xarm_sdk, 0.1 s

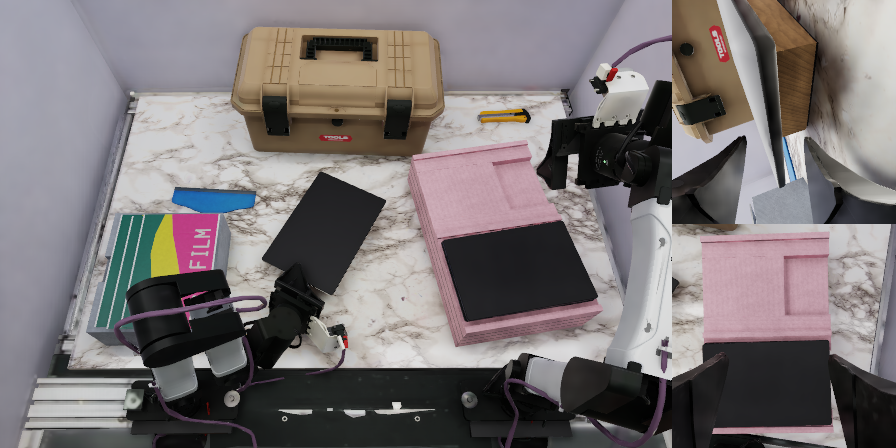R 302 -345 334, 75 12 -65, 15 -99 0, 84. L 230 101 49, 82 -45 -34, -29 19 -94, 44. Camera -156 25 960, 49 0 -87, 0 -100 0
right.set_servo_cartesian([302.4, -344.8, 334.2, -179.7, -49.7, 8.6])
right.set_gripper_position(835)
left.set_servo_cartesian([230.4, 101.3, 49.0, -110.1, 1.6, -119.4])
left.set_gripper_position(440)

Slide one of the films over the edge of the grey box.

right.set_servo_cartesian([302.4, -344.8, 334.1, -179.8, -49.7, 8.6])
right.set_gripper_position(836)
left.set_servo_cartesian([209.4, 112.8, 58.5, -111.3, 0.5, -119.0])
left.set_gripper_position(441)
